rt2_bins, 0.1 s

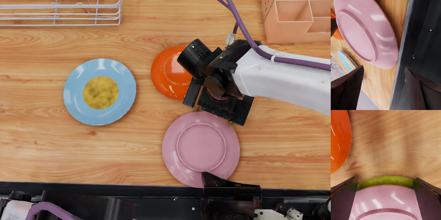R 241 -88 19, 25 -12 -96, -39 -92 1, 84. L 58 -65 49, 68 -3 -73, -73 0 -68, 58. Camera -8 14 698, 35 2 -94, 1 -100 -1

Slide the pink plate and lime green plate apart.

0 128 129 128 128 129 133 0 131 128 125 129 128 128 81
